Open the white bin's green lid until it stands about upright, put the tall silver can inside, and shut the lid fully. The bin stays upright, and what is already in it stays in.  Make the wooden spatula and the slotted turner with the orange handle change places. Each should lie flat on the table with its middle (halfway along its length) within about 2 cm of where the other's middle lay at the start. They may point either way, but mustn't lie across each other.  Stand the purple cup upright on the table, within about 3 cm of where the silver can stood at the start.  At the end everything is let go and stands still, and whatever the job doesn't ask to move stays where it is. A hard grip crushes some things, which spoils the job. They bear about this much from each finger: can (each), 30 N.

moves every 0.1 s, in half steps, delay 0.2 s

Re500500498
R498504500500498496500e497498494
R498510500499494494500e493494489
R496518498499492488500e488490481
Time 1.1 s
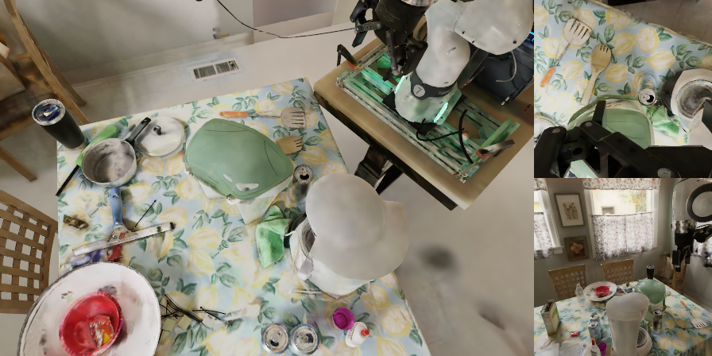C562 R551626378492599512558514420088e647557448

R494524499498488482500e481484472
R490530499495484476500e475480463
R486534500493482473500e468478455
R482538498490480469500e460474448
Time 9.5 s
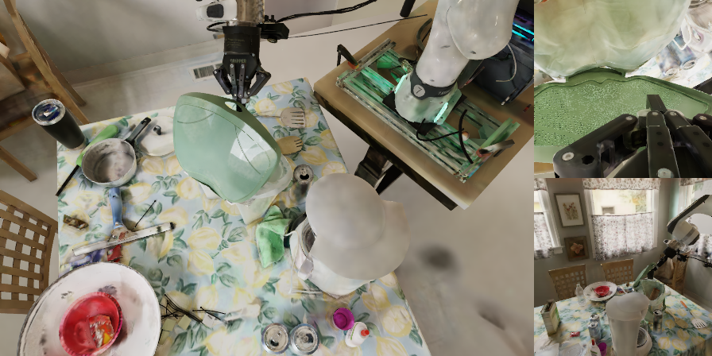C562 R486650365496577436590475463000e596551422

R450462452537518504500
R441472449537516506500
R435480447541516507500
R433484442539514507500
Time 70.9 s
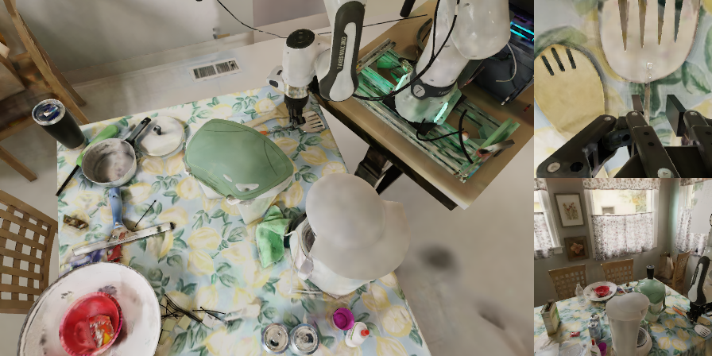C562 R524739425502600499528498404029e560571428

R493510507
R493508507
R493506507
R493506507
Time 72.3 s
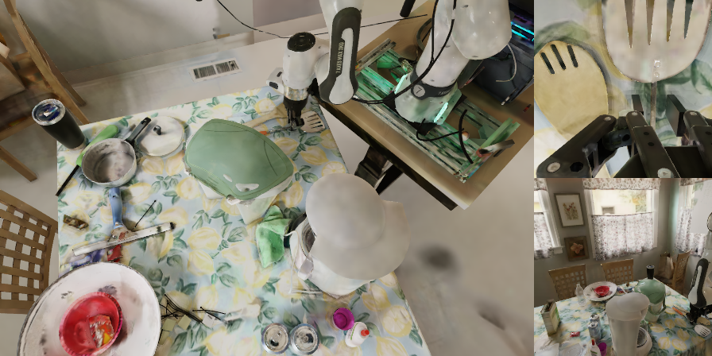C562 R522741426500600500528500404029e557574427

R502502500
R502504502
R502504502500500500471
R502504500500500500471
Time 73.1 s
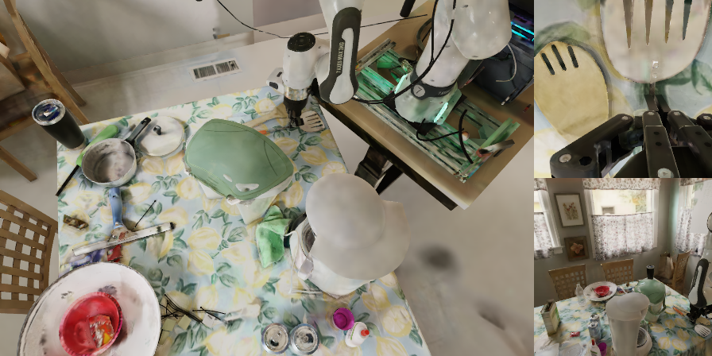C562 R522741426500600500528500404006e557574427

R500502500500500500495
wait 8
R500476500
R500450500
R483434480500504500495
R467418460500506500495
R456428439500510498495
R449442424500510496495
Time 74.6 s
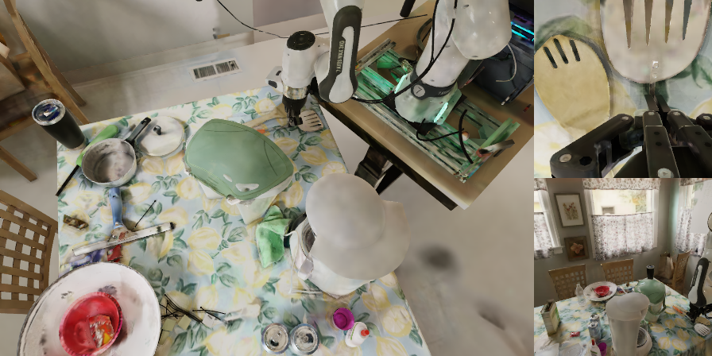C562 R521740426499600500528500404005e558573427

R460460434500510496495
R460474434500510496495
R460482436499512494495
R463496442499512494495
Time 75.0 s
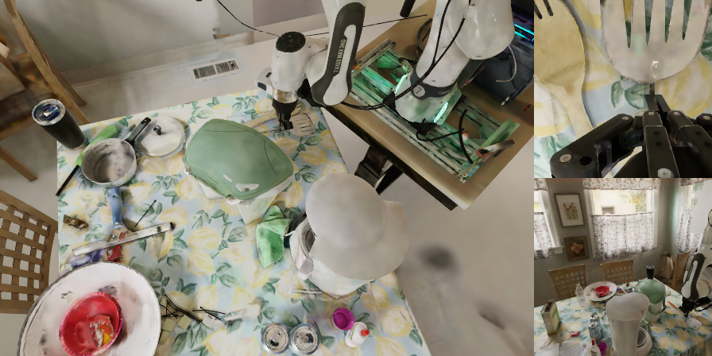C562 R512733416498600500524500403005e562569422

R466510448499512494495
R477526462499508494495
R489536477499506494495
R497538490499504494495
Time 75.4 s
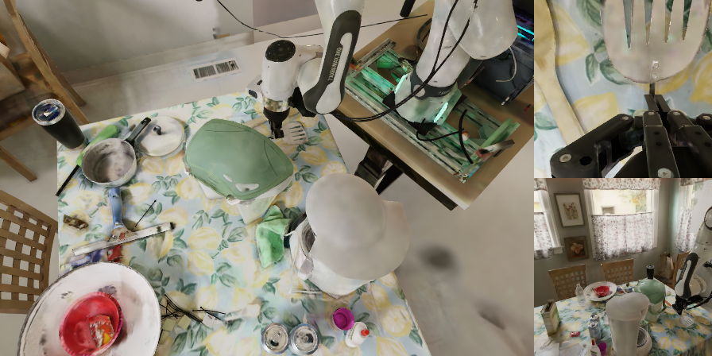C562 R506733408498600500520501402005e561571418

R498536496
R498526496
R496516497
R496506497
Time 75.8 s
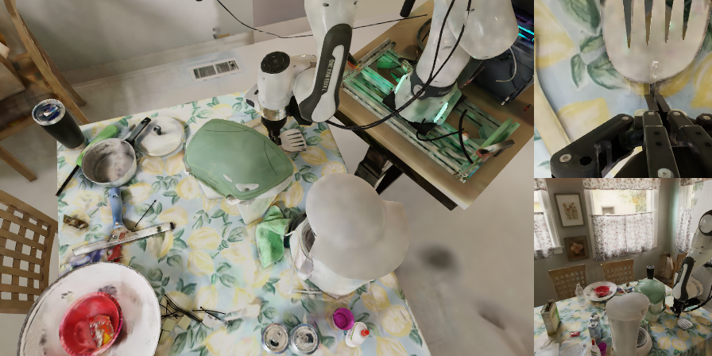C562 R506740406500600500519500402005e556576417

R496498497
R498498496
R498498496
R500498496500504500524
R500496496500502500524
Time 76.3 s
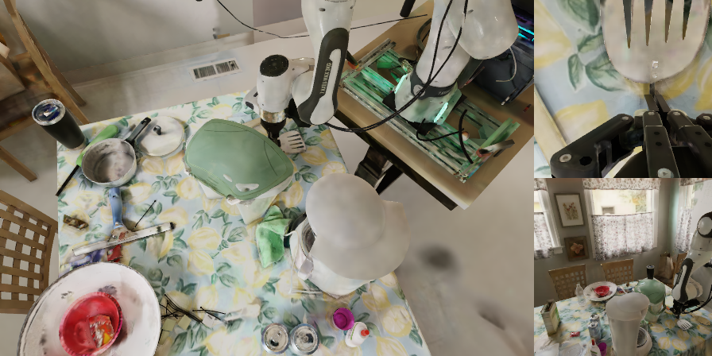C562 R506741406500600500519500402005e555577416

R500496496500500500523
R500496498500500500513
R500496502
R500496504
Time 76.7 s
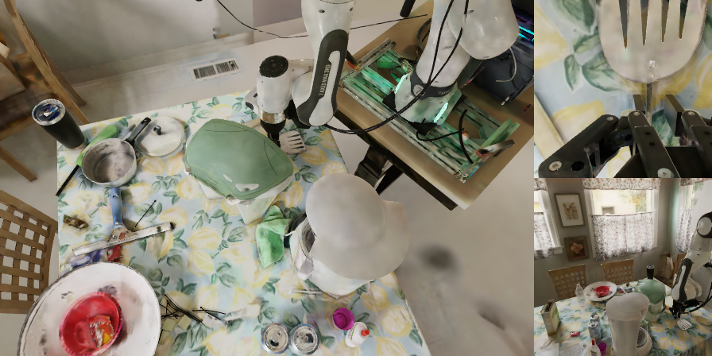C562 R505742405500600500517500401027e555578416

R500496504
R502496502
R502496500
R502496500
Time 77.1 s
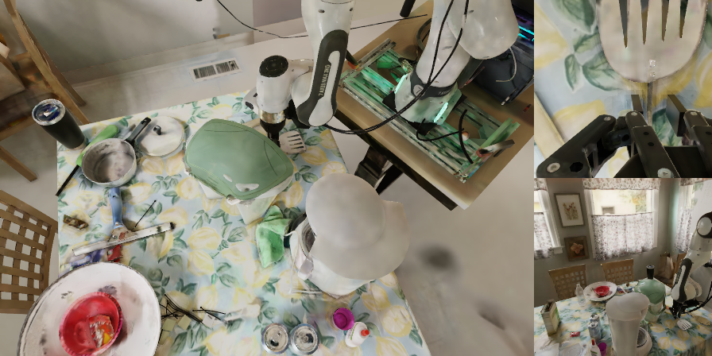C562 R505742406500600500517500401029e555578416

R502496500
R502496500
R502496500
R502496500
R502464500
R502434500
R504392502
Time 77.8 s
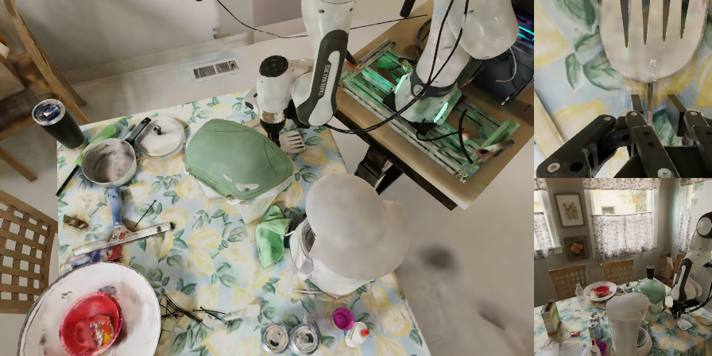C562 R505741406500600500517500402029e555577416

R512358501500502498500
R516336502500504496500
R522328501500506496500
R526326501500508496500
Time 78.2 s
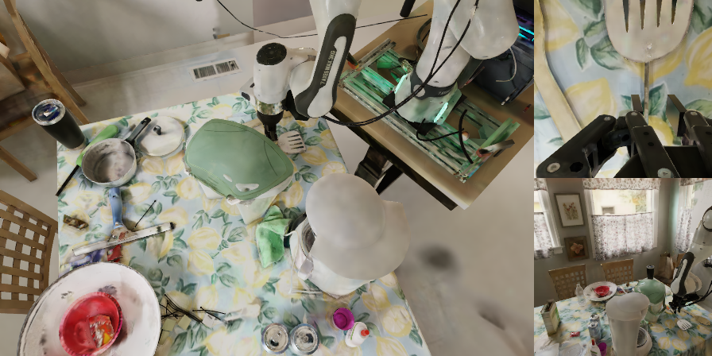C562 R502729406499600500517501401029e563569417

R527330503500508498500
R527334505500510498506
R525338505502510498506
R523340505502510498507
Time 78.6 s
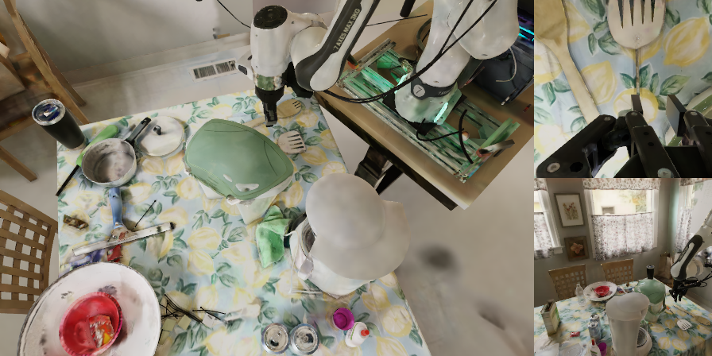C562 R502705405500600500514500401030e582557420

R521342506502512498500
R515388506502512500500
R509434505502510500500
R507474505502508498500
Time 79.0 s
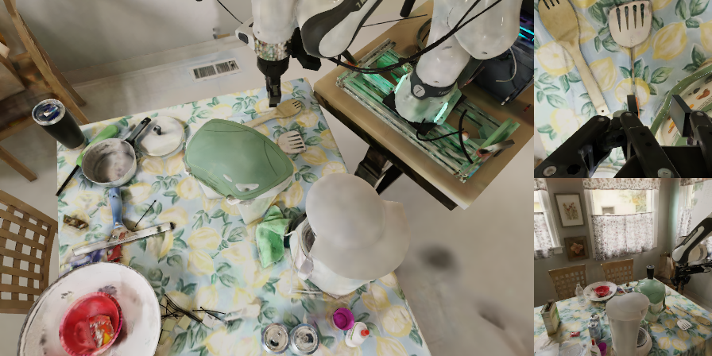C562 R504682405500600500512500401037e599550423

R505500505504508498500
R503506506504506498500
R503506506504506498500
R501506506504504498500
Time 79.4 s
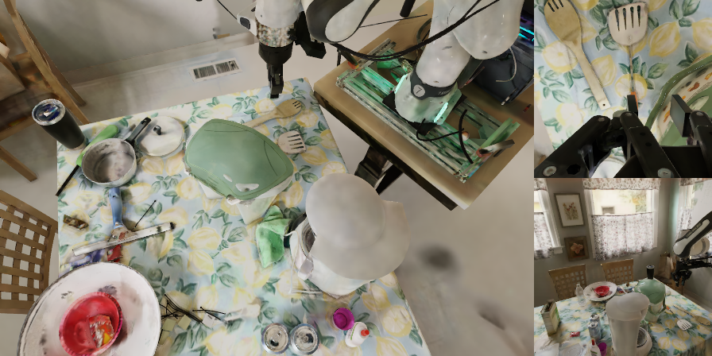C562 R505675405499600499511499401037e606549424

R499504508
R497504506
R497502504
R495500505
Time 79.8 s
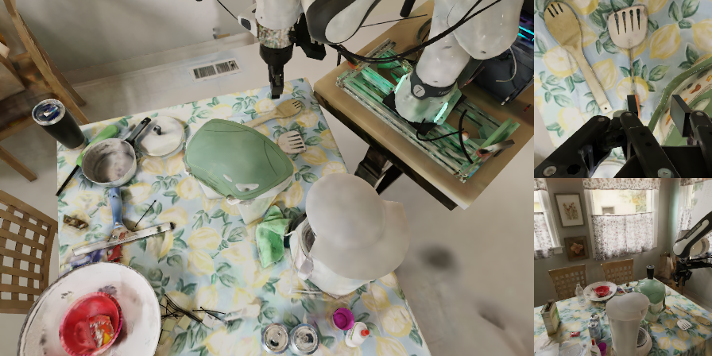C562 R506676405500600500508500400037e605549424

R494498503
R494496501
R496496500
R496498498
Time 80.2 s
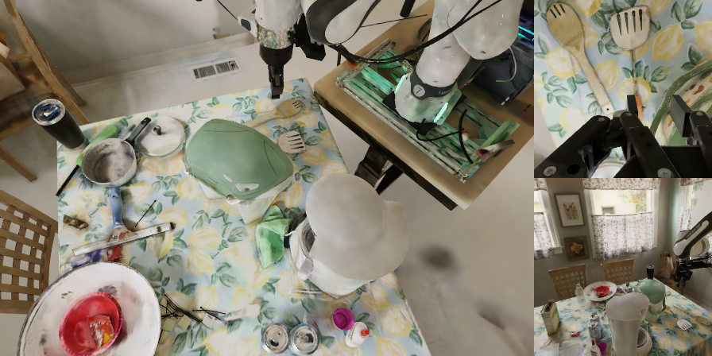C562 R506676406501600501508501400037e605549424

hold
hold
hold
hold
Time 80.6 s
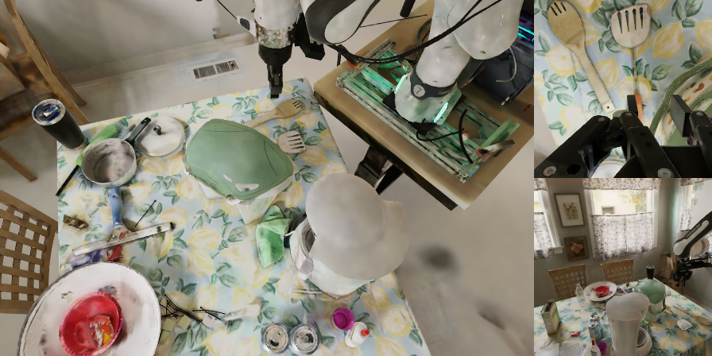C562 R505676406500600501509501400037e605549424

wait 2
R497498494498502500500e498500500
R487492477498504500500e490502497
R474486449498508498500e475504493
R457478412496514497500e458508485
R443472374493518495500e439514475
R435468341493522495500e425520463
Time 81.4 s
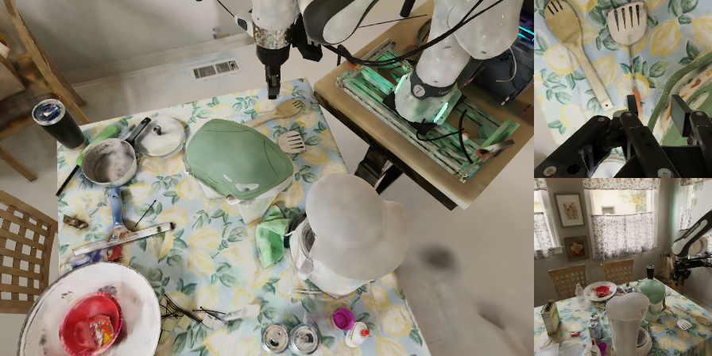C562 R503675403500600501506501400037e603549423

R433466309493526493500e413528448
R439466278493530491500e407536431
R450466254493532489500e409544410
R468468236495534489500e414554391
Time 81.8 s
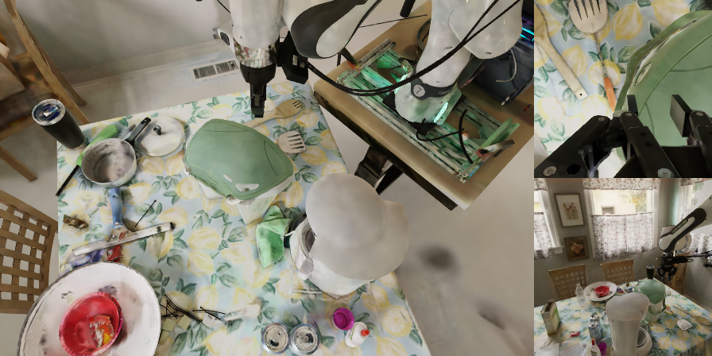C562 R495668381501600500495500400037e596551418

R489470223499532490500e427562376
R514472214501532492500e441572362
R514484295501522494500e459558394
R534484293503522494500e475562388
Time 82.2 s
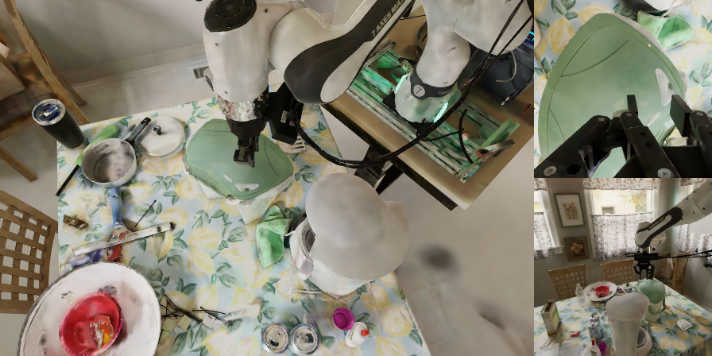C562 R494662342505600498480499402037e586557405

R559482287503522496500e490568382
R594476261504524498500e505576371
R578482313502516498500e508562398
R601486315504514500500e520566397
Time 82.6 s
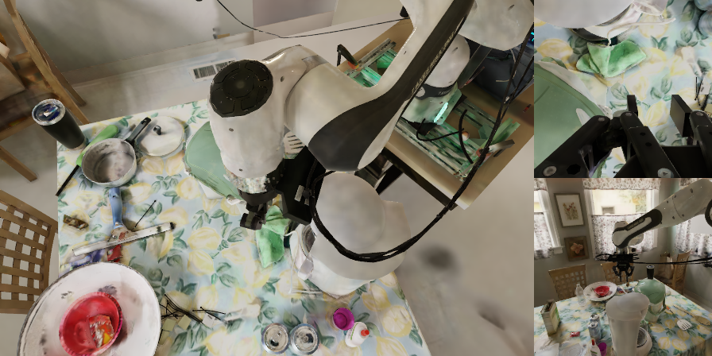C562 R502659310506600500469502405037e583565390

R614488325504514500500e528570400
R634486323504514502500e538574401
R647488329502512504500e547574404
R641490352502508504500e547568418
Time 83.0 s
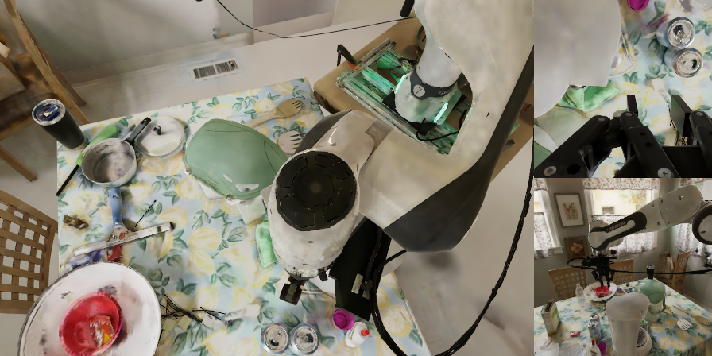C562 R519656282506600502461505408037e587573376

R615494387500506502500e539558435
R574496425e525546455
R533498458e511532473
R508500479
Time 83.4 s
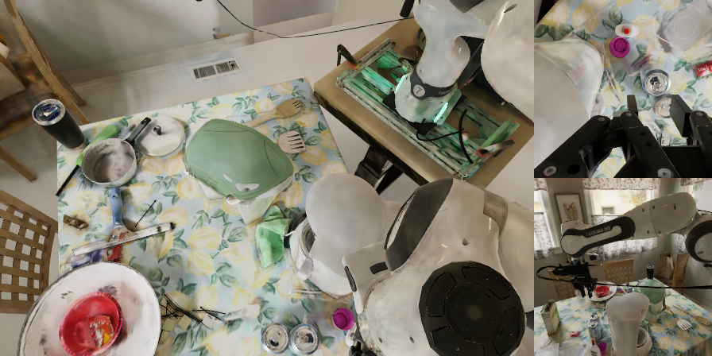C562 R541654262503600505458506410037e594580365

R499498488
R501498490
R507498489
R509500489
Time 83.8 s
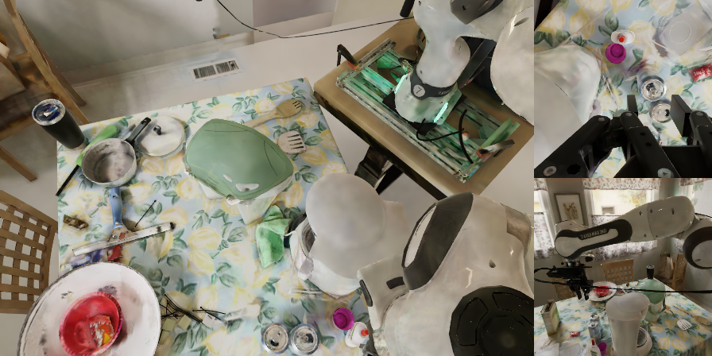C562 R543654259502600505456506410037e595583363

R507500491
R505502495
R504502498
hold
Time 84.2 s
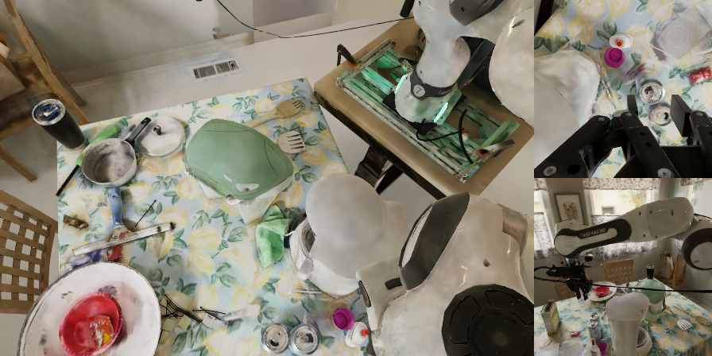C562 R543654258504600504455505411037e595584363

hold
hold
hold
hold
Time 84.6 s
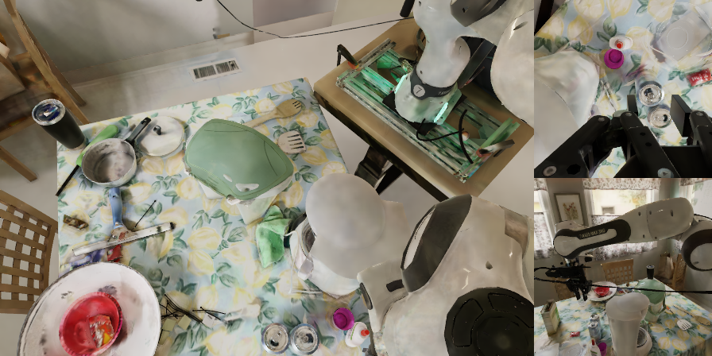C562 R544654257504600504457505410037e595584362

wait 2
R498528504504502500500
R497558508506502497500
R495586511508502497500
R493602513509504495500
R491606511507504495500
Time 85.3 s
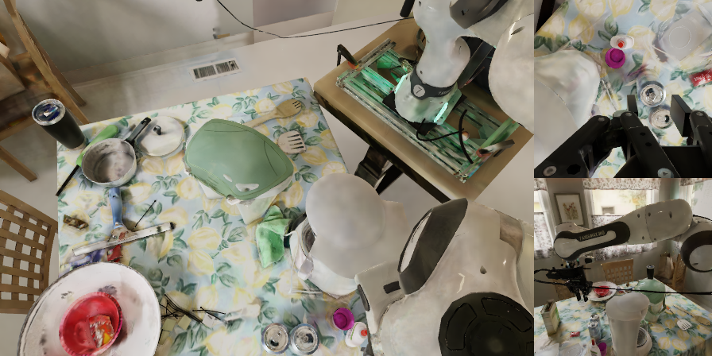C562 R544657258505600505457507410037e595585361

R489604507505504495500
R491600505505502495500
R492596503503502496500
R494596501503502496500
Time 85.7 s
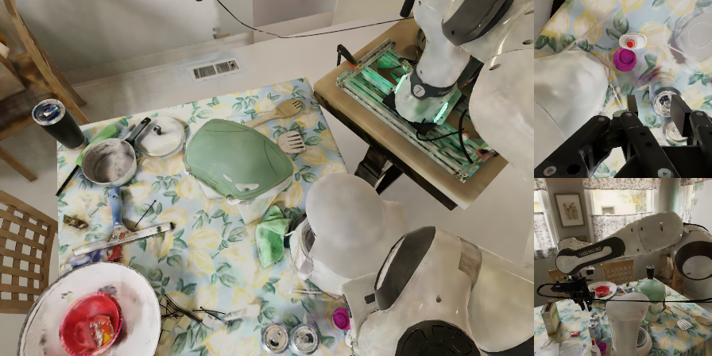C562 R543673261508599512456514411037e593591358

R494598499502502496500
R495584495
R497584492500500496500
R499586492499500494500
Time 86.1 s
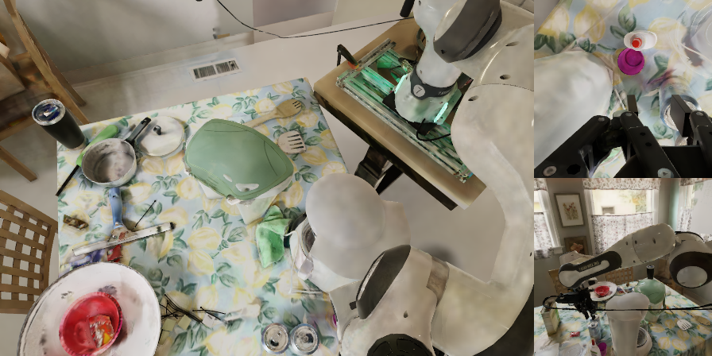C562 R543687263510598516455519413037e592597356

R499576490
R497582488500502496500
R499586488500502496500
R498572486
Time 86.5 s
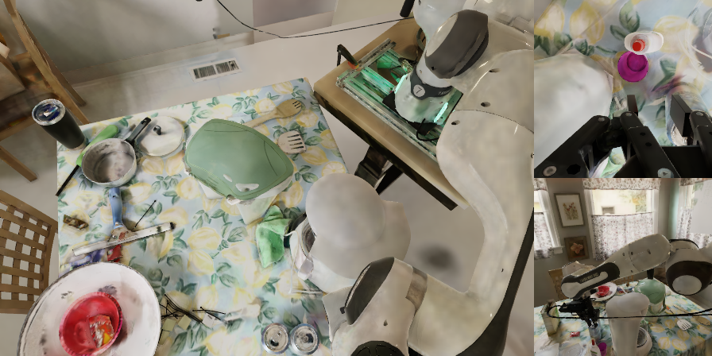C562 R543699264512597519456522413037e591603354

R500568486500502496500
R500562486
R503558488499502494500
R505556489
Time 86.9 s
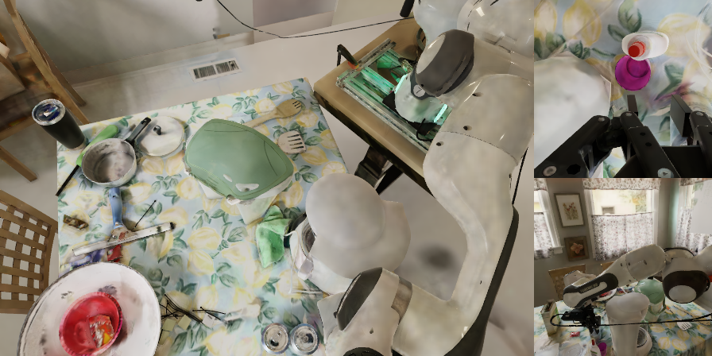C562 R544710265513597522456525414037e589610352

R503540490
R505536493500502496500
R505530493
R507528493500502496500
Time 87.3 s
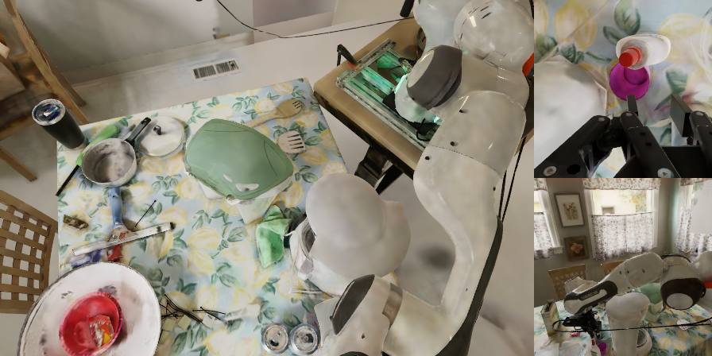C562 R544718265515596523457527414037e588617351

R505520493e488530501
R505518493
R505518495500504496500
R506518497501504494500e486530502
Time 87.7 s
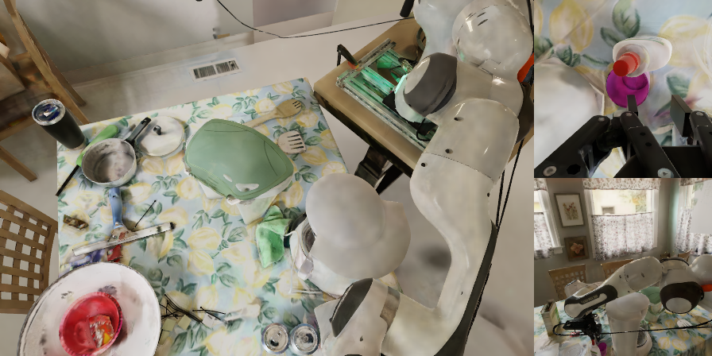C562 R545722265515596523458528414037e588620351

R506518497501504494500
R505518495502504496500
R503518496500506496500
R503512496500506496500
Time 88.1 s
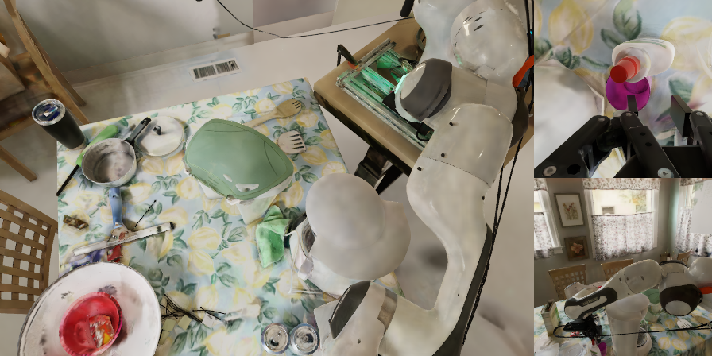C562 R545725265516596525459529414037e587623350

R503506496500506496500
R503500496500506498500
R503498496498506498500
R503498496498506498500
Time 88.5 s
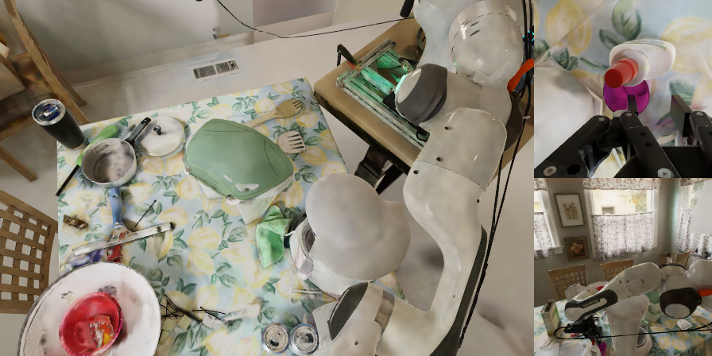C562 R546727265516595525459530414037e587625350

R503498496498506498500
R502498496500506498500
hold
hold
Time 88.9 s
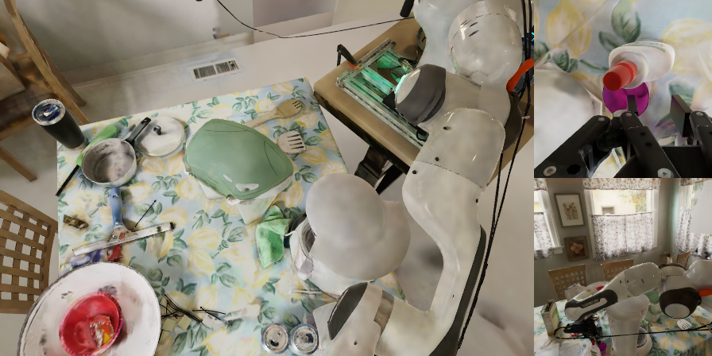C562 R546727265517595524458530414037e586626351

hold
R500502504
R500504504
R498504504
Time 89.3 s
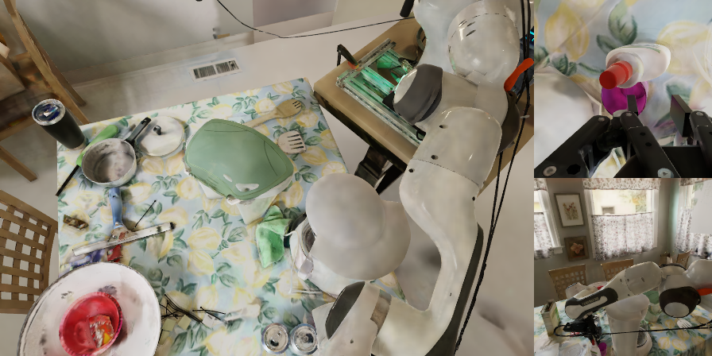C562 R546726264519595523457529415037e585626351

R498502502
hold
hold
hold
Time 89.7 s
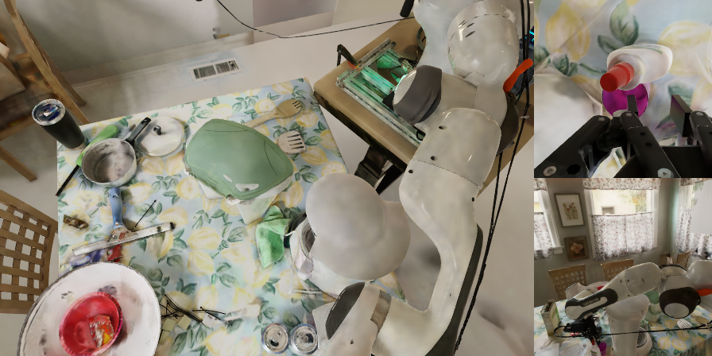C562 R546727265519595524457530415037e585627351

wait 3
R500510502
R500520504
R500528504
R500532502
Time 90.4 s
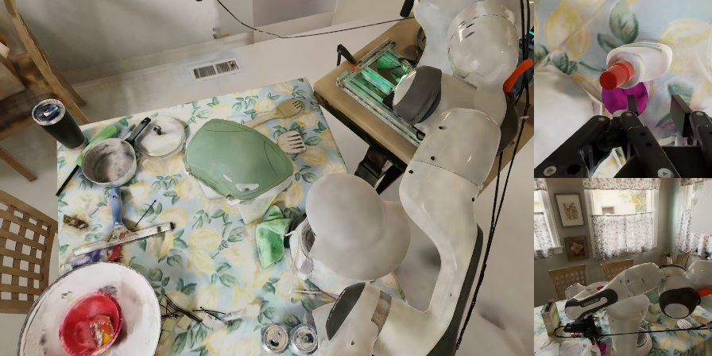C562 R546727265518595524457530415037e585627351

R498526498
R495522495
R495520493
R493520493e500504500
